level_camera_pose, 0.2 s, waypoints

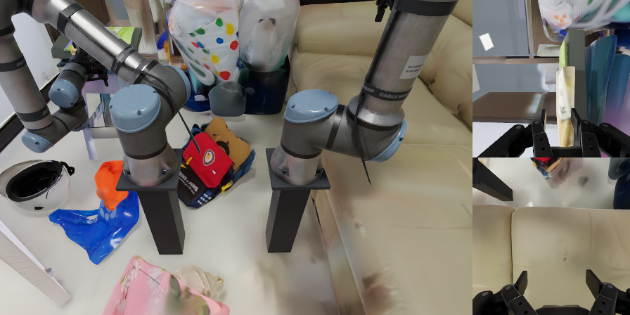R 491 288 944, 0 100 0, -3 0 100, 88. L -557 426 1046, -9 -7 99, -1 100 7, 42. Camera 589, 1 69 73, 100 -2 0
R623572486500600500497500600088 L361606512491493599499600507042

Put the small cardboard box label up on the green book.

L362602517491494599499600506042
